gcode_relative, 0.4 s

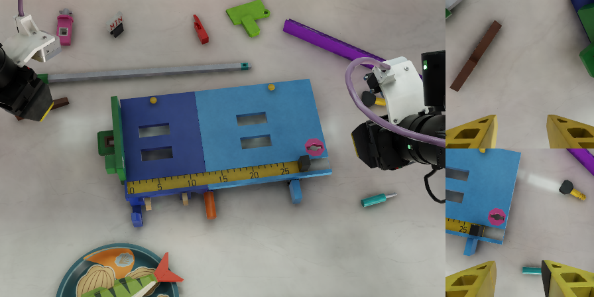R 324 -247 178, 47 18 -87, 34 -94 -1, 34. L 410 256 102, -4 -22 -97, -50 -84 21, 37. Camera 3 2 859, 40 -5 -91, -3 -100 4

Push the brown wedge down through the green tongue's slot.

T1 G91 G1 X0.0 Y0.0 Z0.0 A0.0 B0.0 C0.0 S34.0
T2 G91 G1 X10.5 Y37.9 Z-17.6 A-2.9 B-6.7 C-9.8 S37.6
